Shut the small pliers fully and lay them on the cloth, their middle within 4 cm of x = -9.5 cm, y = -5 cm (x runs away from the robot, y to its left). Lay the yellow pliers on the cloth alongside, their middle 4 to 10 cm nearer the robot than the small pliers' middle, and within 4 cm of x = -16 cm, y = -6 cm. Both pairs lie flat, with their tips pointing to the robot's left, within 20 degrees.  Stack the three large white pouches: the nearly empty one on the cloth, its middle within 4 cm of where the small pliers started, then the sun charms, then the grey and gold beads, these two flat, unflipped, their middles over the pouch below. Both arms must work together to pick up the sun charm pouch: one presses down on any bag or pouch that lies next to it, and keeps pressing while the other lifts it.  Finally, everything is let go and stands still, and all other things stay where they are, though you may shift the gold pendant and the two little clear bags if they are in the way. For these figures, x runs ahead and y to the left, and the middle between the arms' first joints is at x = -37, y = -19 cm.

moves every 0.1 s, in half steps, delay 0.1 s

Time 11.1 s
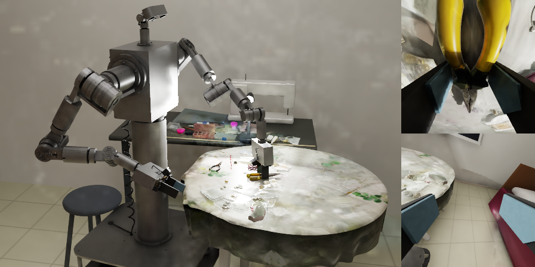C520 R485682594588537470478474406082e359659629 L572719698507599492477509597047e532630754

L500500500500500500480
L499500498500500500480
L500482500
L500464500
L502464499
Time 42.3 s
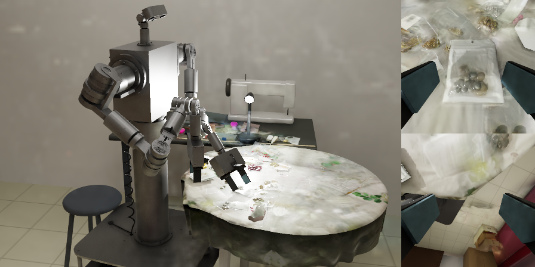C520 R497693645500600500517500401081e467645596 L546716669550574456436498424082e500665764

hold
L498502501500502500500
L498504501
L499504498
L500506500
L500506500
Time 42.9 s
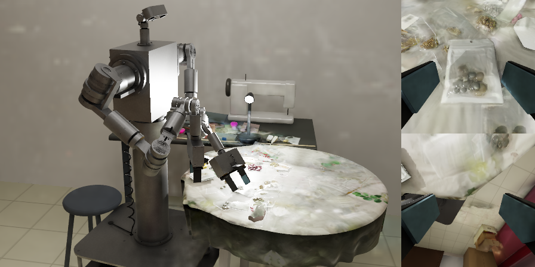C520 R497693645500600500517500401081e467645596 L546717669550574455435498424082e500665764

L500504500
L501504502
L501506502
L500506500
L500504500
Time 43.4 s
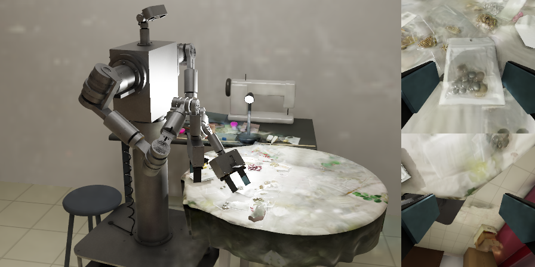C520 R497693645500600500517500401081e467645596 L546718668550574455435499424082e500665764

L498504501
L500500500
hold
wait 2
L500502500500500500483
L498502501500500500483
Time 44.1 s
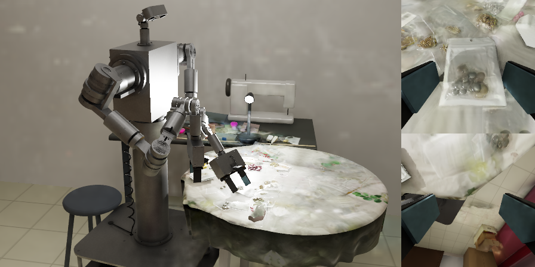C520 R497693645500600500517500401081e467645596 L546718668550574455435499424074e500665764

L500500500500500500492
L500500500500500500492
L500502500500500500492
L500490500
L498476501
L500456500
